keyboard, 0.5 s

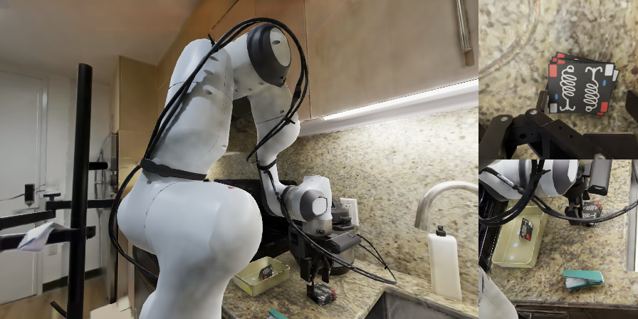R 235 369 624, -2 100 2, -80 -1 -60, 78. Camera 404, 0 -6 100, 100 4 0

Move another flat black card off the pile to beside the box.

> d1 f2 s1
